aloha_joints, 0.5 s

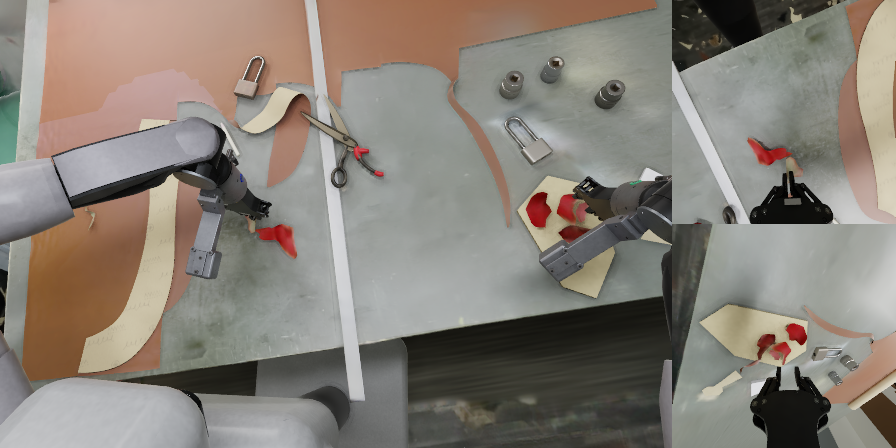R joints 138 93 -135 -88 -16 -42 67, 413 -520 86, 36 0 -93, 71 65 27, 24. L joints -117 19 128 -91 -6 -39 -57, 401 63 52, -1 0 -100, 18 98 0, 3. Camera 148 -206 852, 28 14 -95, 4 -99 -13
[-2.041, 0.327, 2.237, -1.590, -0.104, -0.683, -0.988, 0.05, 2.400, 1.618, -2.352, -1.544, -0.280, -0.725, 1.168, 0.34]

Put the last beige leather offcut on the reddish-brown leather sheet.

[-2.093, 0.382, 2.264, -1.511, -0.305, -0.546, -1.121, 0.00, 2.400, 1.618, -2.352, -1.544, -0.280, -0.725, 1.168, 0.34]
